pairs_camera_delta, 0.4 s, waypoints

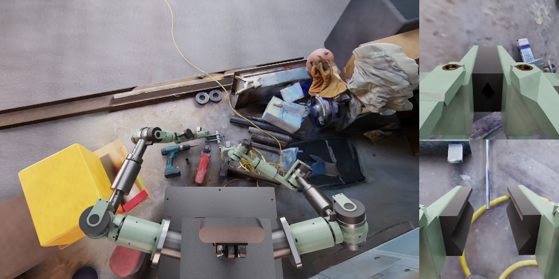R 109 52 1509, -7 -13 99, 99 -14 5, 27. L -12 -40 1584, 51 -12 85, 85 -10 -52, 0. Camera 1491, 1 -36 -93

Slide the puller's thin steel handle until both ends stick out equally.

R: position x=-2 y=-2 z=+8 rotation rx=+0.4 ry=-0.9 rz=-0.1 grip=+1 | L: position x=+0 y=+0 z=+0 rotation rx=+0.0 ry=+0.0 rz=+0.0
